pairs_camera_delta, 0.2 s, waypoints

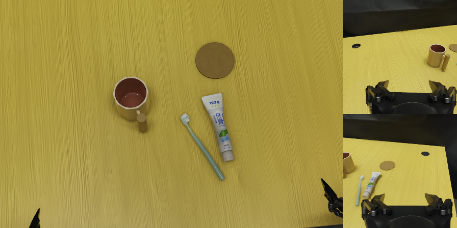R 348 121 1147, -31 -55 77, 93 -35 12, 89. L -305 185 1111, 14 -61 78, 99 14 -7, 89. Camera 1345, 0 -29 -96

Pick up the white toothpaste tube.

R: position x=-3 y=-2 z=+2 rotation rx=-1.0 ry=-0.1 rz=-0.9 grip=-28
